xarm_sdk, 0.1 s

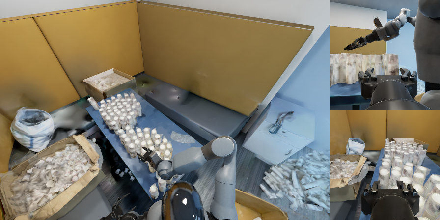R 432 234 205, 63 63 -45, 71 -70 2, 52. L 138 256 128, 61 -79 10, -79 -61 0, 82. Camera -43 57 1143, 68 -1 -73, 0 -100 0
right.set_servo_cartesian([432.2, 234.0, 205.4, 177.8, -63.2, 47.6])
right.set_gripper_position(427)
left.set_servo_cartesian([137.5, 255.8, 127.6, 0.5, -84.5, 127.3])
left.set_gripper_position(678)

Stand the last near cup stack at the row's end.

right.set_servo_cartesian([436.3, 245.0, 209.8, 178.5, -64.2, 46.5])
right.set_gripper_position(437)
left.set_servo_cartesian([137.5, 255.5, 127.7, 0.5, -84.5, 127.3])
